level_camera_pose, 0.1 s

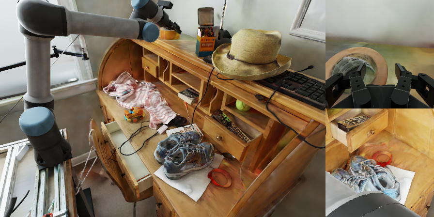R 72 251 1113, 63 57 53, 65 0 -76, 55. Camera 856, 0 58 81, 100 0 0
R518563528563557553565500424055

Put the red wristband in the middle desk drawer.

R516559527563557553565500424035
